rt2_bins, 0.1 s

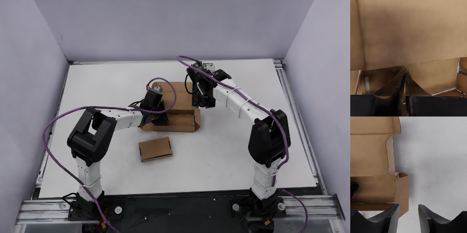R 382 -113 147, 47 -4 -88, -8 -100 1, 29. L 396 42 20, 56 -35 -76, -4 -92 39, 0. Camera -176 -4 969, 52 0 -85, -2 -100 -1

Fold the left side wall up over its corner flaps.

0 127 124 127 128 128 128 152 128 128 128 128 128 128 255
